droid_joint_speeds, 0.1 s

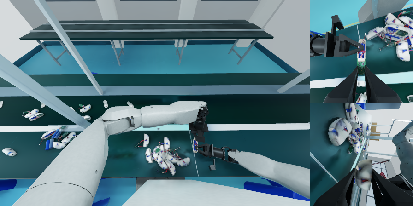R joints -7 -75 67 104 69 18 -40, 292 -211 91, 25 94 -22, 1 22 97, 38. L joints 57 9 -88 -88 -11 -26 84, 350 -207 152, -40 -9 -91, 20 96 -18, 17. Torso joints -250. Base. Head 0 54. Camera 160 59 791, 58 0 -81, 0 -100 0

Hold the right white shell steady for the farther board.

[0.03, 0.00, 0.02, -0.04, 0.03, -0.02, -0.11, 1.00, 0.26, -0.10, -0.39, 0.06, 0.16, 0.00, -0.15, 0.83, 0.000, 0.000, 0.000, 0.00, 0.00, 0.00]
